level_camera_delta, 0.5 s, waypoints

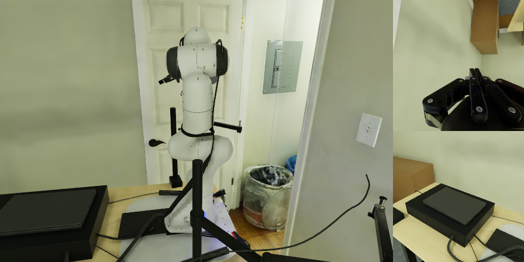R -202 202 1347, -89 43 15, -12 9 -99, 0. Camera 643, 0 35 94, 100 0 0

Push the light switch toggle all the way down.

R711454548484571546501
